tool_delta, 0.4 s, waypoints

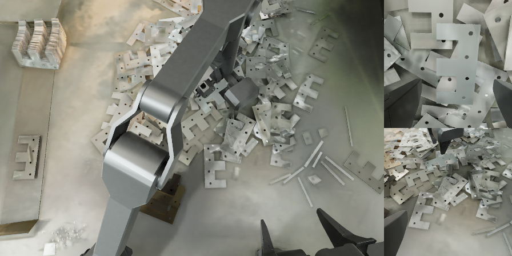R 154 407 -34, -16 56 81, 98 2 18, 86. L 61 544 253, 3 100 -7, -58 7 81, 59. Camera 615, 1 96 27, 100 -1 0

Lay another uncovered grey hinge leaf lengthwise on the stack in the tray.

R500500500500500500501 L494504553499496502501
